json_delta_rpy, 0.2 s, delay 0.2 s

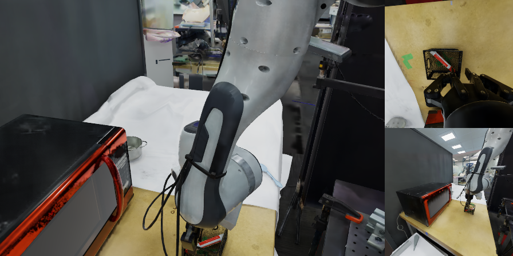R 472 89 67, 2 0 -100, -14 99 0, 39. Camera 235 544 676, 42 -78 -47, -88 -48 0

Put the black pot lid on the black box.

{"arm": {"position": {"x": 17.6, "y": -44.4, "z": 7.5}, "rotation": {"roll": -0.3, "pitch": 0.0, "yaw": 0.0}, "grip": 0.71}}
